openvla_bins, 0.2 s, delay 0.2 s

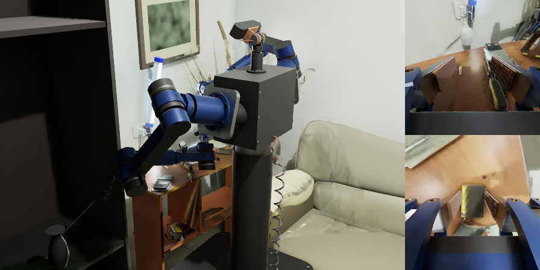R 6 76 2209, 1 94 34, -22 -33 92, 40. L -121 96 2005, -41 15 90, 88 -17 43, 58. Camera 844, 0 -94 -34

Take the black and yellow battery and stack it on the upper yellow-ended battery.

128 128 128 128 128 128 0 128 128 128 128 128 128 201
